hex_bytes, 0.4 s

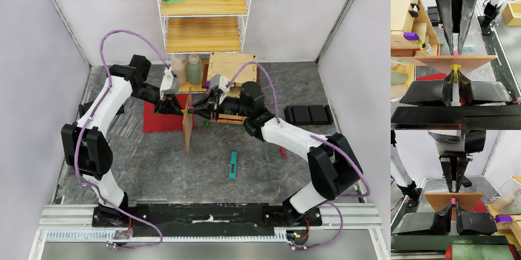R -27 699 485, -99 0 14, 14 -3 99, 9. L -69 724 492, 90 42 -13, -14 -1 -99, 8. Camera 955, -2 87 50, 100 3 0

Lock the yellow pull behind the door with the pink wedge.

7C380081080C7D2802FFF800800800800800800FFF
